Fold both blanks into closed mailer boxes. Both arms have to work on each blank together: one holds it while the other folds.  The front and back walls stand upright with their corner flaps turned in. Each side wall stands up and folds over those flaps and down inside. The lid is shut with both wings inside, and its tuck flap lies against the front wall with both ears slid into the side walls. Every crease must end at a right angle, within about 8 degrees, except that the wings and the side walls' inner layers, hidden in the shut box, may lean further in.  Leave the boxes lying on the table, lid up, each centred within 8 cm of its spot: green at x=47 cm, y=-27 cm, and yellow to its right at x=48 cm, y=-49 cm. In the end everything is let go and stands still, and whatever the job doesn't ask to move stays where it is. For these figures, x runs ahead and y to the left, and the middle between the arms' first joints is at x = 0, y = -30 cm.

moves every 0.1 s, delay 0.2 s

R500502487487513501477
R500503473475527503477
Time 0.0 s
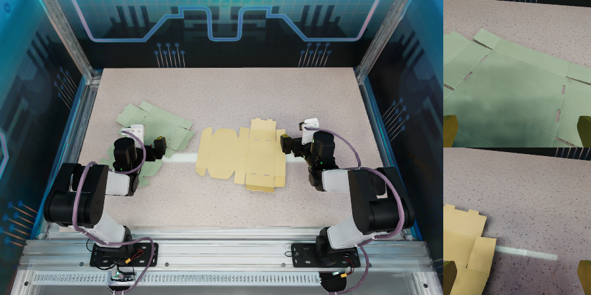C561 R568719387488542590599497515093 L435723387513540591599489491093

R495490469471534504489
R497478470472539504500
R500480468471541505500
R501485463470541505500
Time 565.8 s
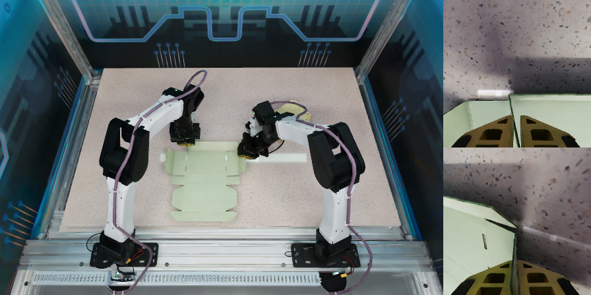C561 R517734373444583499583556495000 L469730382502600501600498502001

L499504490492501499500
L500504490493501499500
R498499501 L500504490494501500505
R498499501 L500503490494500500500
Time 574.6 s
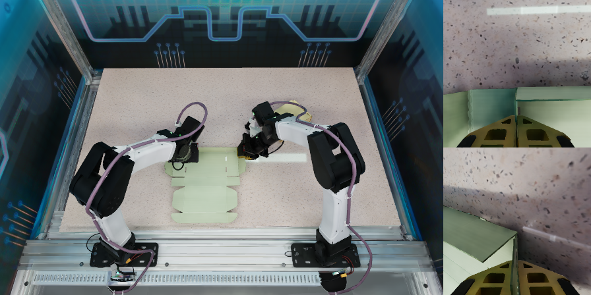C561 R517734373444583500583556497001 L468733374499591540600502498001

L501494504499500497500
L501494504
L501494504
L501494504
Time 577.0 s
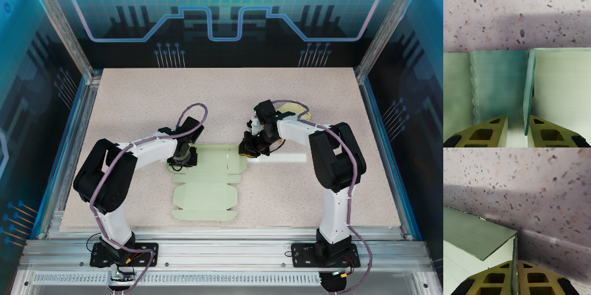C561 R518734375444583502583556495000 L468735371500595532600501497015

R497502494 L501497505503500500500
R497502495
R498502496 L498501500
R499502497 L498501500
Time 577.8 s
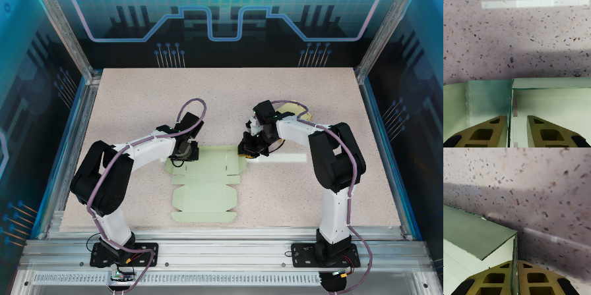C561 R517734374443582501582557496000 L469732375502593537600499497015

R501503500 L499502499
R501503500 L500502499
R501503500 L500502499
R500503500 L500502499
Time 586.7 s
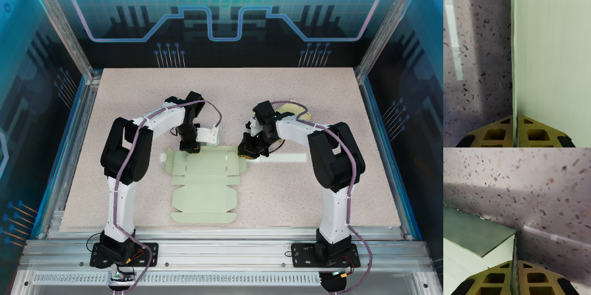C561 R517734373444583499582556495000 L478738381518598496499496400001

L499492501502500500515
L499495501
hold
L498502499
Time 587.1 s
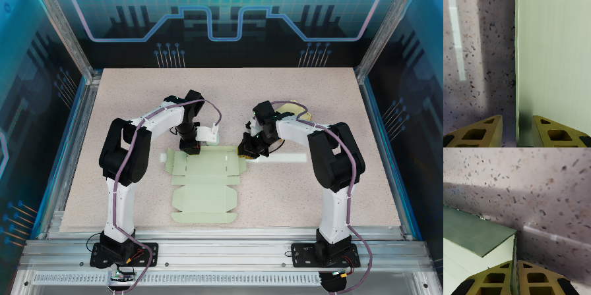C561 R517734373444583499582556495000 L479735381518598498499498400023

L499502499
L499502499
L499502499
L499502499
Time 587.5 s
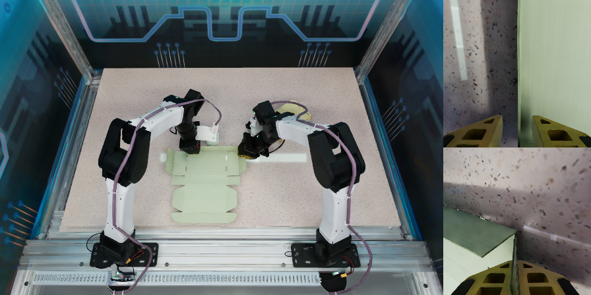C561 R517734373444583499582556495000 L478735381518598499499499400023

L500502499
L500502499
L500502499
L499502499
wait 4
R500500500501500500514 L499493498
R501500500500500500512 L499484496498500501500
R501500500500500500508 L500475498
L502466503
R501500498 L503470506503499498500
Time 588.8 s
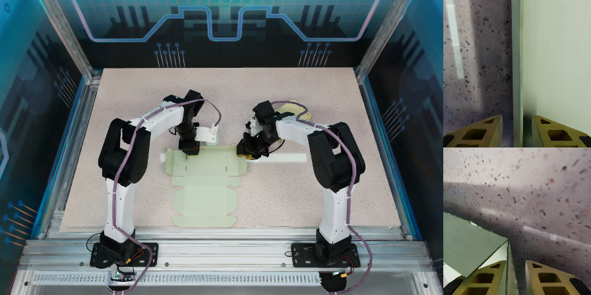C561 R517734373444583499582556496013 L477734379516599495499495400023

R501501497 L503479504502499498500
R502501493494496499500 L493480497498489495516
R502500488490493499500 L486475495495480492516
R502499487486491499500 L477470491492469488508
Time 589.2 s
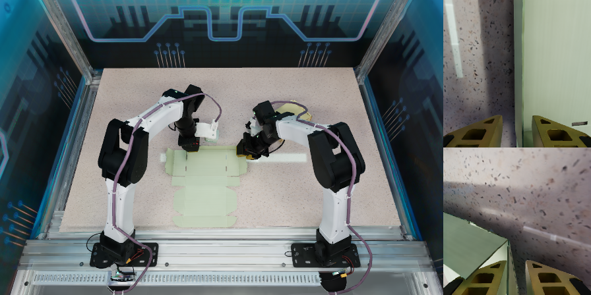C561 R517734373444583499583556496013 L478730380516599495500495400027

R502498484483490500500 L470470487488462485500
R501498483482490501500 L466474482484456483500
R502497482482490501500 L466478481482453480500
R503497485486494502500 L466481479481451478500
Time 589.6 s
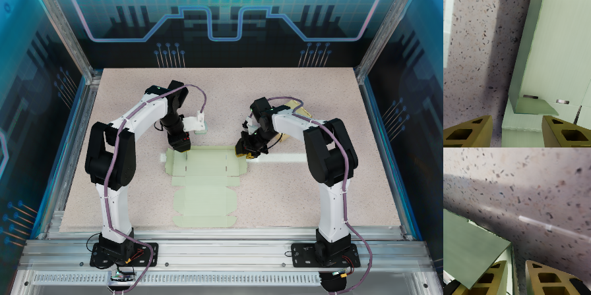C561 R516734373447583486584554500013 L466722378526596495534486407039

R504497488490497502500 L465482480481450477500
R504497490492500502488 L467485482482451476500
R503497493493501502488 L468487484483452475500
R502497495494501502500 L471491487485456475500
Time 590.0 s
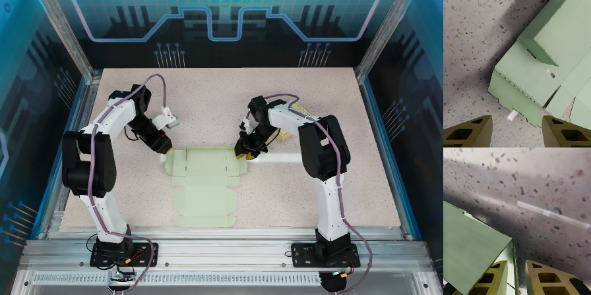C561 R517734371448582477584554501002 L449720372544590496571462441039

R501497495494501502500 L473493491488459476500
R501497496495501502500 L478496495491465479500
R501498496495501502500 L481499497494470482500
R501498496497501502500 L491496503499481487500
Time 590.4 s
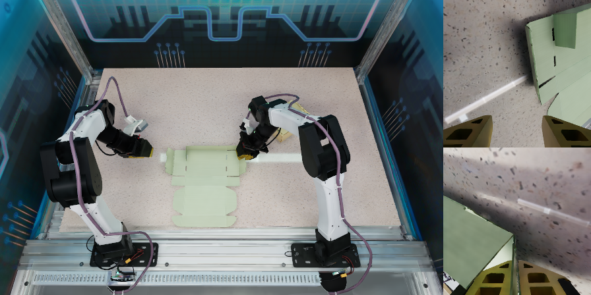C561 R517734371448582476584554500001 L438721365559581502580443481039

R500499498 L499493507503489491500
L504489510506495494500
L505490509506497495500
L505491508506499495500
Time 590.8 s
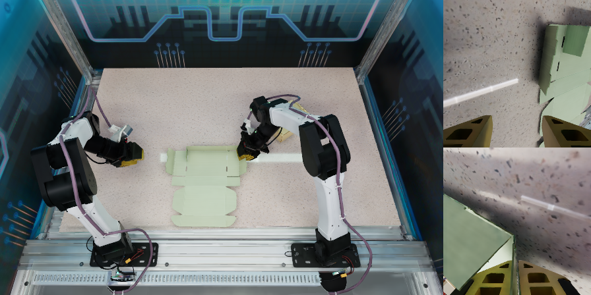C561 R517734370446580474583555497001 L432723363564576509576435503039

L505492507505499495500
L504493506505499496500
L503495504504500498500
L502497502
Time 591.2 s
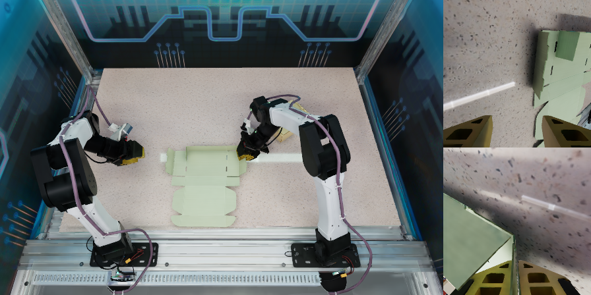C561 R517734370446580474583556497001 L433722365566574512574433502039

hold
hold
hold
hold
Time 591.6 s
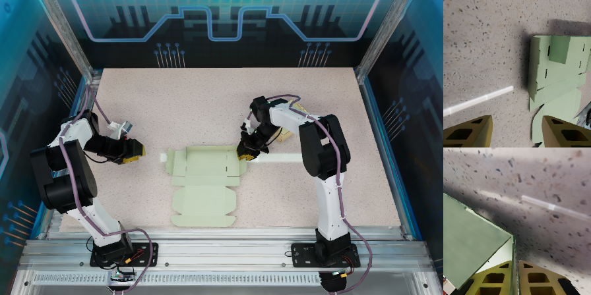C561 R517734370446580474583556497001 L434720366567572515573432500039

hold
R499499504506499499500
R498496509512499499500
R497490512522499499500
R497482516532500500500
R496473517541500499500
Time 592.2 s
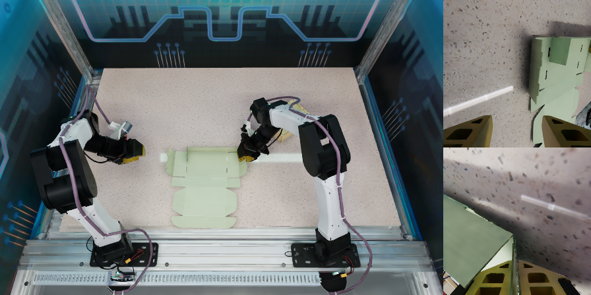C561 R518735369446580475583556498001 L434720366567572514573432500039

R494470520547501499500
R492468521551502500500
R492466523554504500500
R492467522555505501500
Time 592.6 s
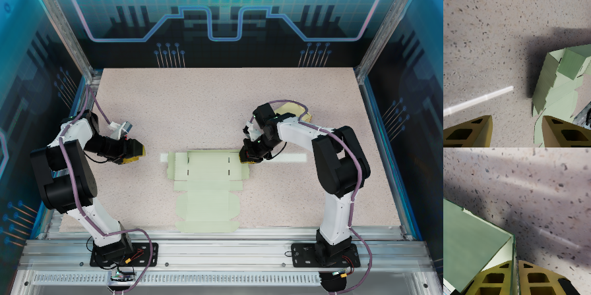C561 R519730365446584502583552520001 L434720366567572514573432500039

R492467521556506501500
R492468519556506502500
R494468518556507502500
R496470516554507502500
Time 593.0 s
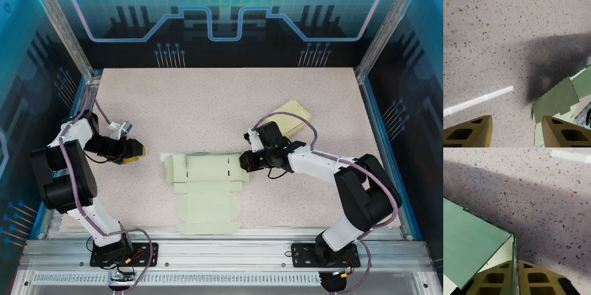C561 R518725361445575537582540542001 L434720366567572514573432500039

R498472513551508502500
R501476510546508501500
R505481507540508501500
R506487507531508499500
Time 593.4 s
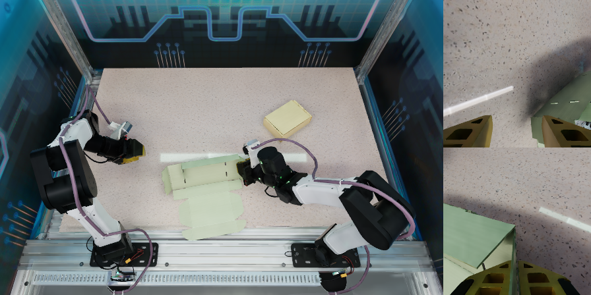C561 R515722358442550564580521556001 L434720366567572514573432500039

R507492505525507498500
R508496504516506496500
R508498503510505495500
R508499504507505494500
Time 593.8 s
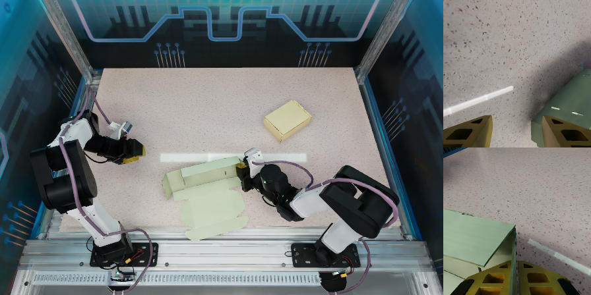C561 R515722358442533574581511558001 L434720366567572514573432500039

R508500504506504494500
R507500503506504495500
R507501503505504495500
R507501503505504495500
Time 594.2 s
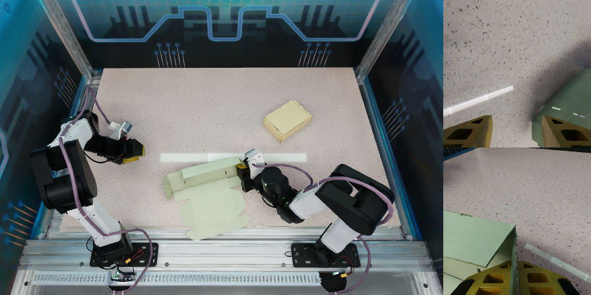C561 R515721358442532575581509558001 L434720366567573514573432500039

R507501503505504495500
R506501502504504495500
R505502502503503496500
R505503501501502496500
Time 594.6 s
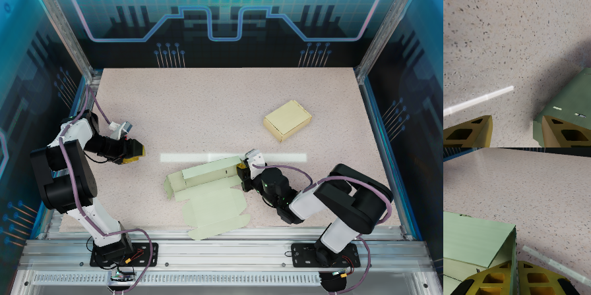C561 R516721358444530577582507557001 L434720366567573514573432500039

R504504501500501497500
R503505500499501497500
R503505499
R502505499
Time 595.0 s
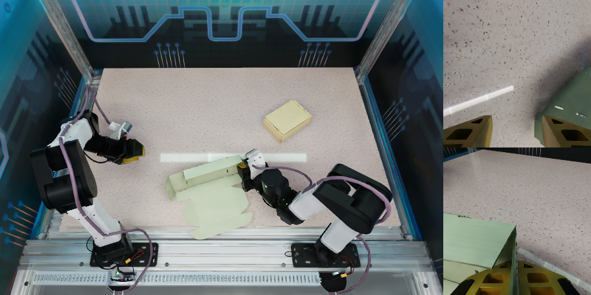C561 R516720359446529579583505555001 L434720366567573514573432500039

R502505499
R501505499
R501504499
R501503499
R501503499
R501503499
R500503499
R500503499
R500502499
R500502499
R500502499
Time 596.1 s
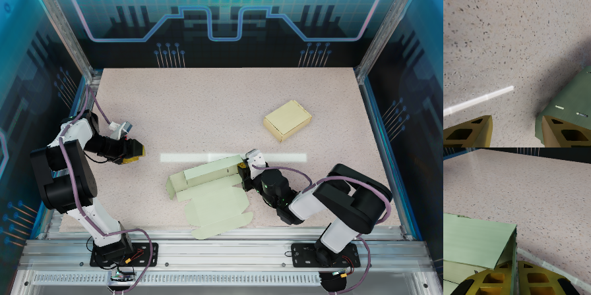C561 R517721359447529579584504555001 L434720366567573514573432500039

hold
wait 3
R503499501503508500500
R506496502507516501500
R507495500510523502500
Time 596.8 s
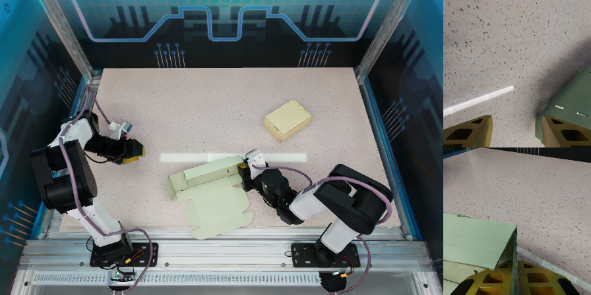C561 R517721359448530580584503554001 L434720366567573514573432500039

R507495498512527503500
R505495497512524505500
R503495497513521506500
R501497498511514505500
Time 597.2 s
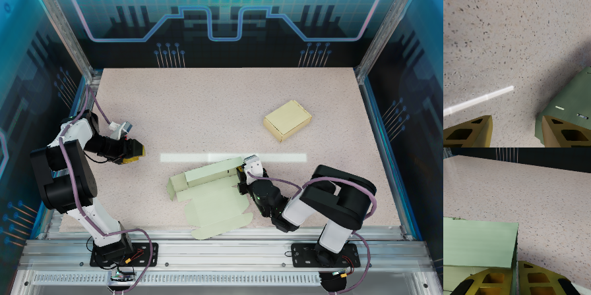C561 R517721357464523590593498538001 L434720366567573514573432500039

R499498498509508505500
R498497499505503503500
R498499500503501502500
R497499501
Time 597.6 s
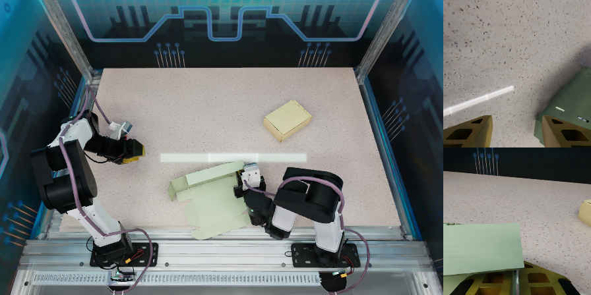C561 R517722356476513596597498524001 L434720366567573514573432500039

R497499501
R497499501
R497499501
R497499501
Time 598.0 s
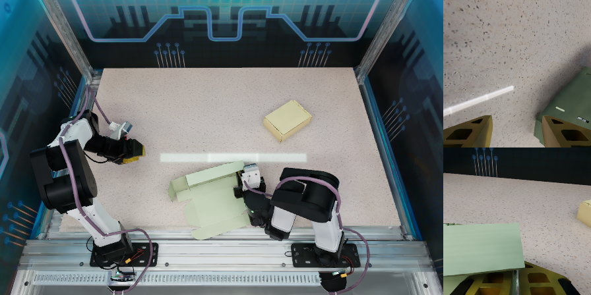C561 R518722355477512596597498524001 L434720366567573514573432500039

R497499501
R497499501
R497499501
R497499500
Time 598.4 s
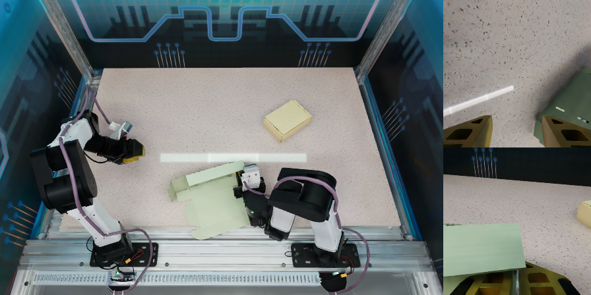C561 R517722356477511597597498523001 L434720366567573514573432500039

R498499500
R498499500
R498499500
R498499500
R498503501496499498500
R498507501492499496500
R499509503488499494500
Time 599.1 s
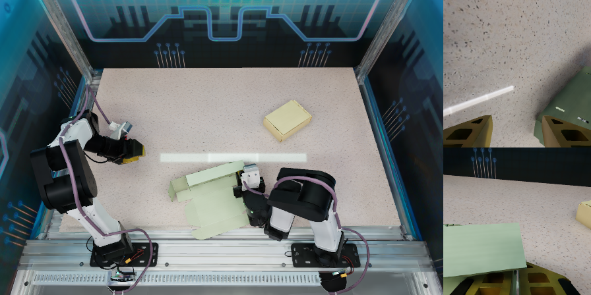C561 R517722356478511597597498522001 L434720366567573514573432500039

R499512503484498492500
R499514505478498491500
R500517504474498490500
R500519504468498489500
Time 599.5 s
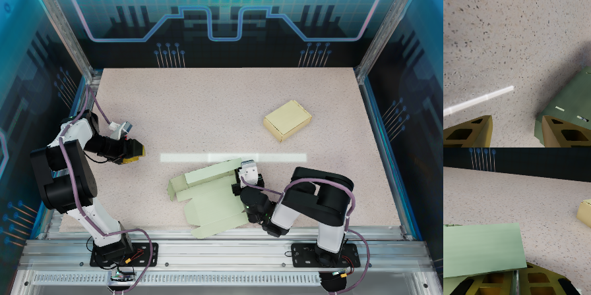C561 R516721357479519596597495523001 L434720366567573514573432500039

R501521503464498489500
R500522502459496489500
R501523500455494490500
R501523497452492492500
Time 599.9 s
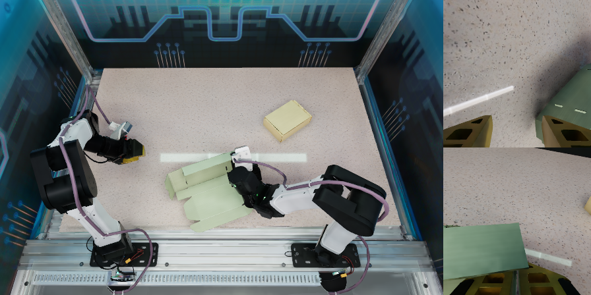C561 R514721364482548586596491526001 L434720366567573514573432500039

R500523495450491495500
R496519497451492501500
R494514499452493507500
R494512498454495511500
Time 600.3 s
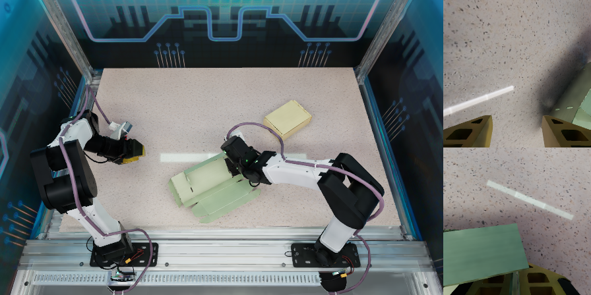C561 R514726368484584553592493540001 L434720366567573514573432500039

R494510497455496513500
R493508498458498515500
R493506499461500516500
R494504500467503516500
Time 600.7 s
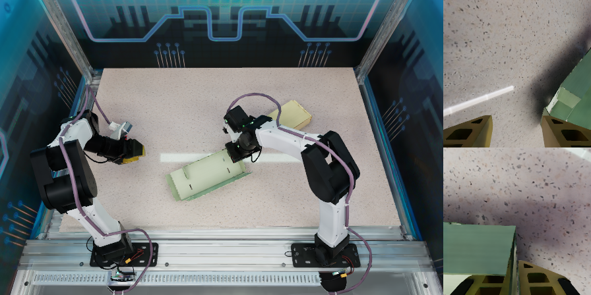C561 R513732372476597509588517545001 L434720366567573514573432500039

R494503500472504514500
R494501501479505512500
R494500503483506510500
R494498503490506507500
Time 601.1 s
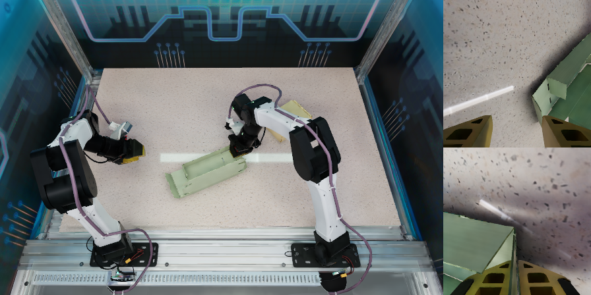C561 R513735373467593482584538539001 L434720366567573514573432500039

R494496505495507505500
R494495506498507504500
R493494507499508503500
R493494507499508503500
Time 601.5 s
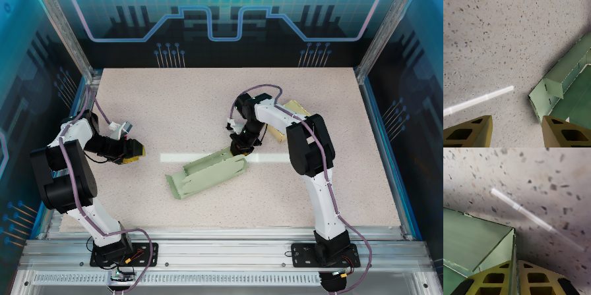C561 R514737372463589472582545536001 L434720366567573514573432500039

R493494508499508503500
R493494508499508503500
R493495508499508503500
R494495508500508502500
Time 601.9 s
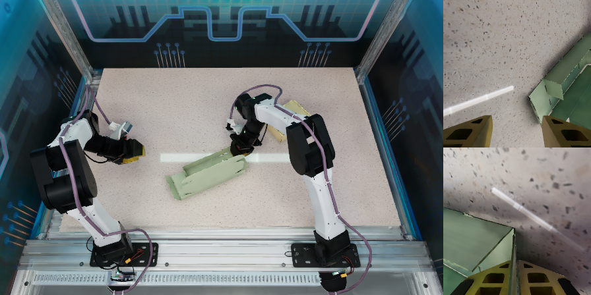C561 R513737372462588471581546535001 L434720366567573514573432500039

R496495509501507501500
R497496509502505501500
R497496509502503501500
R498497507502501501500
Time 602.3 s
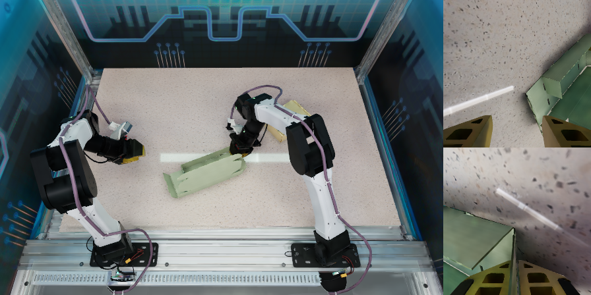C561 R513736372460587471583548530001 L434720366567573514573432500039

R499499504
hold
R501502499
R501502499
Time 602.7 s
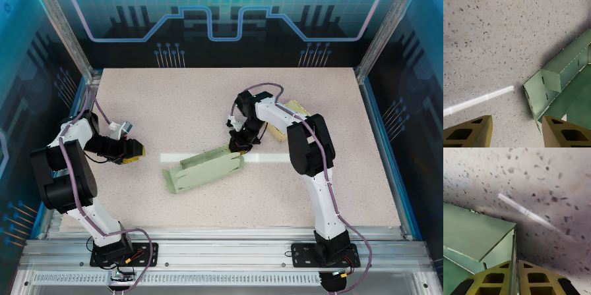C561 R512735374459587474583548529001 L434720366567573514573432500039

R501502499
R501502499
R501502499
R501502499
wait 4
L506497491505485499500
L512494482510471497500
L516488471515461497500
L514477480521456499500
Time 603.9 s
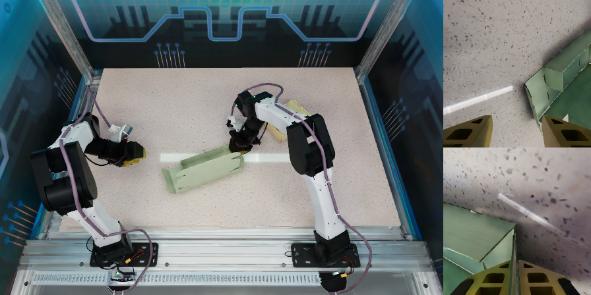C561 R512735374459587473583548529001 L435723361567573516573432505039

L509478486522452500500
L504484486519449500500
L501482486521448498500
L499477486524447495500
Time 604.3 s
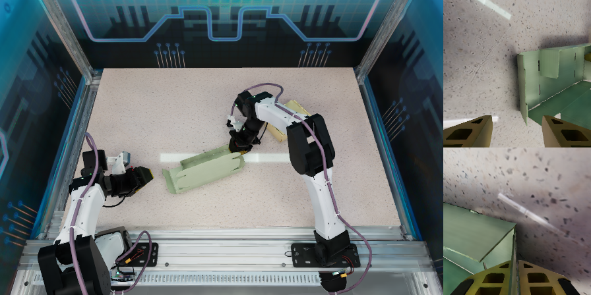C561 R512735374459587473583548530001 L444722342549568554568431525039

L505476490518459492500
L506483494510467490500
L509485497508471491500
L516479499510476489500
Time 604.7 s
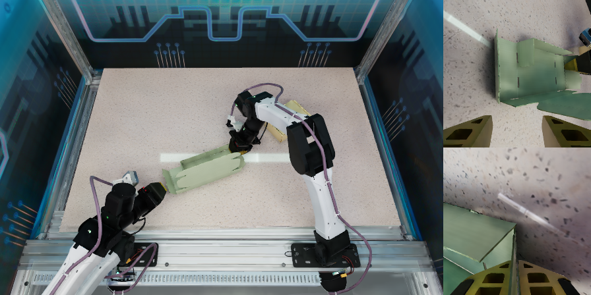C561 R512735374459587473582548530001 L454718333541558570565427522039

L529478515509477488500
L547471528510481485500
L555466539511485482500
L559462542511490479500
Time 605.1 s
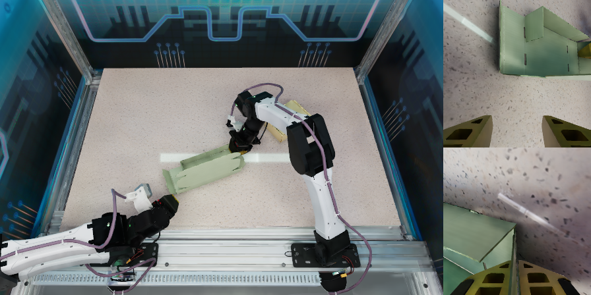C561 R512735374459587473582548530001 L462725328528563572571436529039

L544460538511492478500
L530461532511495481500
L521464523509498483500
L516469519508499486500
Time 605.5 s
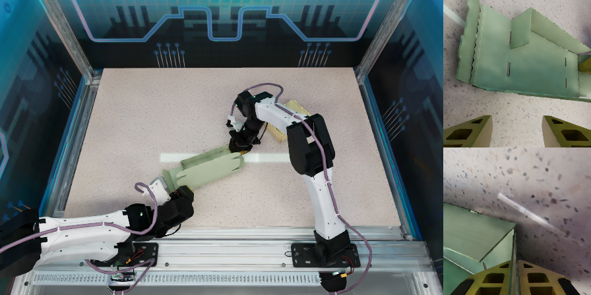C561 R512735374459587473582548530001 L471724336524561576566433533039

L514472516507499488500
L513473515507499489500
L513474513507499489500
L513475512507498489500
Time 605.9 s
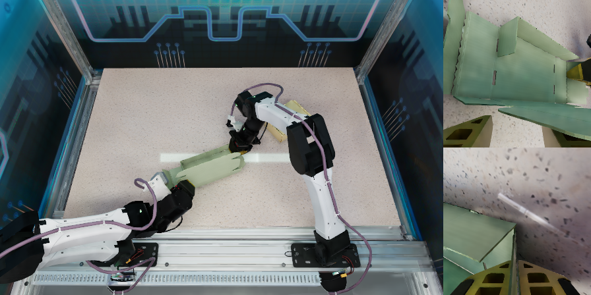C561 R512735374459587473582548530001 L471723339525559576564431533039

L513475511507498489500
L512475511507498490500
L512476511507498490500
L512476510506498490500
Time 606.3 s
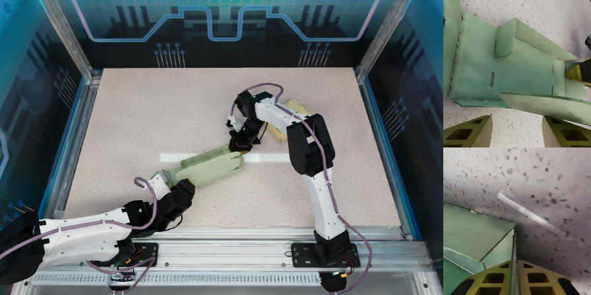C561 R512735374459587473582548530001 L472723339526559576564430532039

L511477510506498491500
L509480508505498492500
L506484507504498494500
R499500498 L503490504503499496500
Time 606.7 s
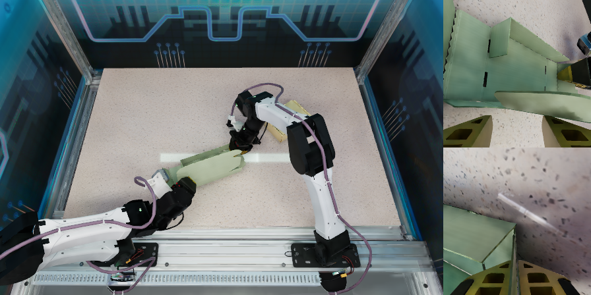C561 R512735375459587474583548530001 L474719341529555578560426531039

L500495502
L498498501
L497500500
L497501500
